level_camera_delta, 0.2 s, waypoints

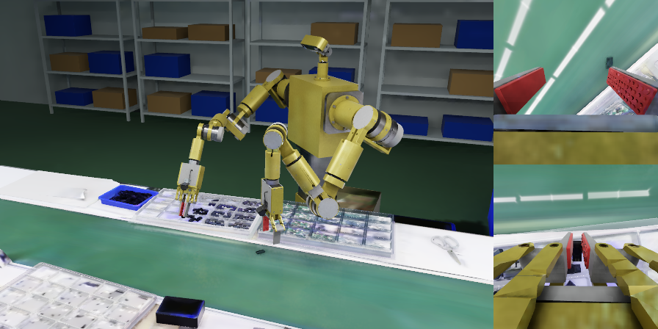R -258 814 1658, -19 87 -46, -92 0 38, 13. L 82 757 1357, 0 100 1, -34 -1 94, 83. Camera 870, 0 34 94, 100 0 0

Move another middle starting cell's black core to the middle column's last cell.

R500506500500500500497 L500500500500500500500
